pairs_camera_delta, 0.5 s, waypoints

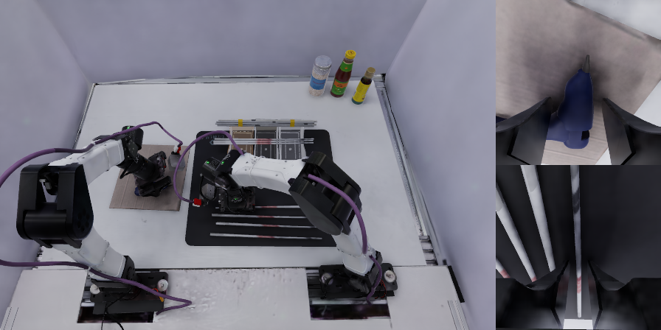R 8 126 889, 4 49 87, 1 -87 49, 19. L -291 65 925, 35 38 86, 32 81 -49, 53. Camera 857, -2 -48 -88

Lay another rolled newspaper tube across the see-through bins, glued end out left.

R: grip=+1 | L: position x=+2 y=-2 z=+2 rotation rx=+0.4 ry=-0.3 rz=-0.5 grip=+1
